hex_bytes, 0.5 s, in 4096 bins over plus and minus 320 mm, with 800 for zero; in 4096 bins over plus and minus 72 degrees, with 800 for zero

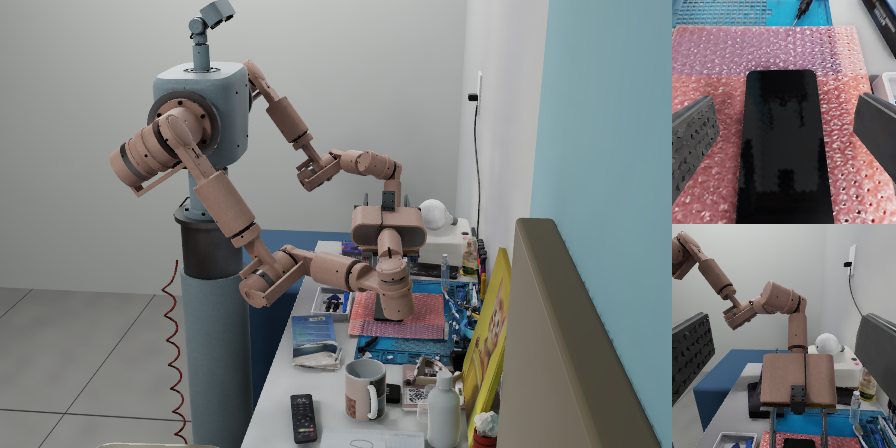R 111 540 1628, 3 -8 100, 100 3 -2, 81. L 131 798 1743, -7 70 -71, -100 1 10, 81. Camera 866, 0 34 94, 100 0 0

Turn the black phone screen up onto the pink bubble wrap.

8008008008008008000008107F57968037FE801000
